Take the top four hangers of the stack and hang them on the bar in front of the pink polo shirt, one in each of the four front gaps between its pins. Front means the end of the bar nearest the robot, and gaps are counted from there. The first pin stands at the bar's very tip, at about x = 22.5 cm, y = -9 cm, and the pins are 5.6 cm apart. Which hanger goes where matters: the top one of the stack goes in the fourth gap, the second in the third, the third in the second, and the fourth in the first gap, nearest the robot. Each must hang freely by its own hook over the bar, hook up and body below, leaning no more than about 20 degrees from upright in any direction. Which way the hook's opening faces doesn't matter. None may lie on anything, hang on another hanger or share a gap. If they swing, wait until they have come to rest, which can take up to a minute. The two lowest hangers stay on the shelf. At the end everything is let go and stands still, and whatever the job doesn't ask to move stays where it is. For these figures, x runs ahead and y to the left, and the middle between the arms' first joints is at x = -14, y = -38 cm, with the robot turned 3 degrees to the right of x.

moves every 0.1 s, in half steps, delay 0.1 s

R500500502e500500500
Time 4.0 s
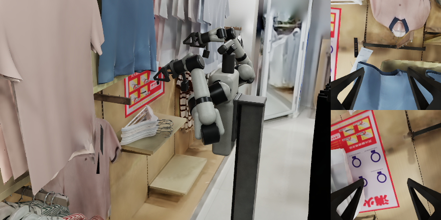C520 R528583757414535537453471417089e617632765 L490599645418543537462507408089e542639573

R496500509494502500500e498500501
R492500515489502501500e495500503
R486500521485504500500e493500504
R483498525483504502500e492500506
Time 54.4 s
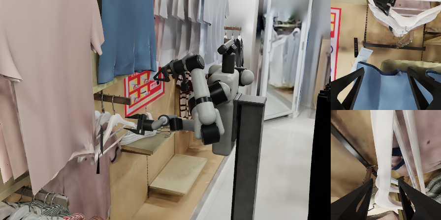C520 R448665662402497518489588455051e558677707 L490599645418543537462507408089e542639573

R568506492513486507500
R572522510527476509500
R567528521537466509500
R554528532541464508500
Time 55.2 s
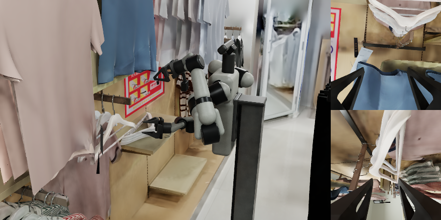C520 R470672667404488476491599488051e569669743 L490599645418543537462507408089e542639573

R524518545544466505500e515416588
R520514550544466505500
R517512556546466505500
R512514559546466505500
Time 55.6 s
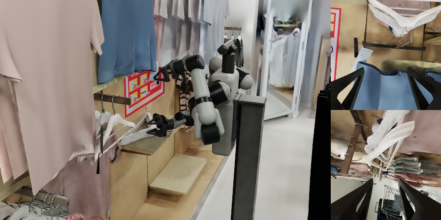C520 R475677675414497450489598515051e571652760 L490599645418543537462507408089e542639573

R510512560546468505500
R507512562544468505538
R506516565544468505538
R501514568545466503525
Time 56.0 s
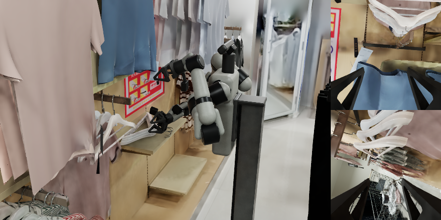C520 R478680685428514432480590540074e572634768 L490599645418543537462507408089e542639573

R498512567545466503505
R491508570545468503500
R489510569545468501500
R484510570546468499500
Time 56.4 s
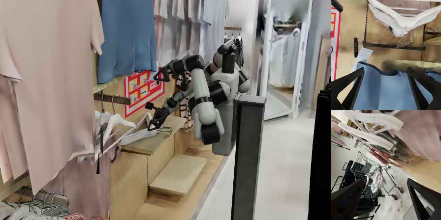C520 R478684699445537425469574559089e570621770 L490599645418543537462507408089e542639573

R477508566544466499500
R474500555542466496500e458476487
R470500552542466496500e455478483
R470502552543468494500
